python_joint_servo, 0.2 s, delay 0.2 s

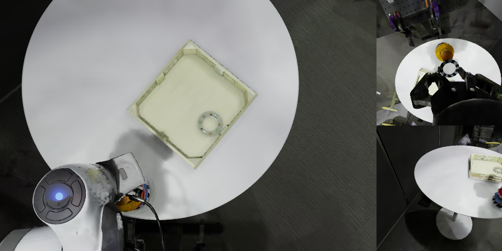R joints 17 -10 -6 -143 -1 132 29, 435 85 222, -3 -1 -100, 28 96 -2, 61. Camera 496 -78 963, 12 0 -99, 4 -100 0
arm.servo_j([0.303, -0.170, -0.111, -2.501, -0.020, 2.302, 0.510])
arm.gripper.move(0.061)

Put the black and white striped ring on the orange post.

arm.servo_j([0.308, -0.271, -0.079, -2.630, -0.058, 2.349, 0.540])
arm.gripper.move(0.021)
